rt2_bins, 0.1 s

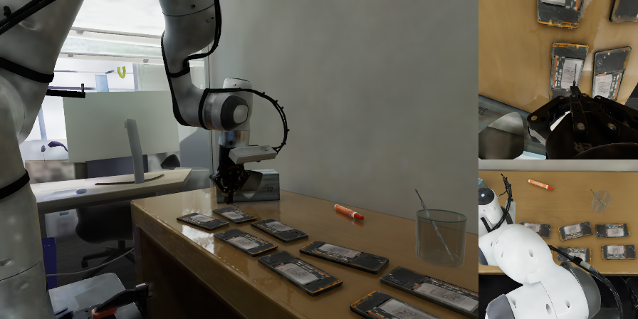R 538 276 53, 0 20 -98, -100 -1 0, 4. Camera 41 -493 272, 57 81 -11, 82 -58 -4

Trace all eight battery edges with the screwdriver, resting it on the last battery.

0 128 128 126 124 128 126 254
